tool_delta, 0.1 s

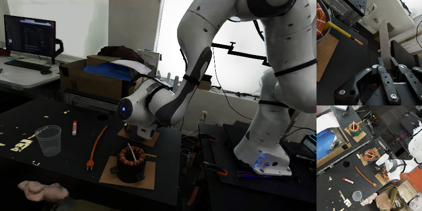R 120 407 657, 54 49 68, 71 -71 -5, 19. Camera 572, 7 44 90, 99 -16 0

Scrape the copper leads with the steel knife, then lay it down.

R495510499501497499481
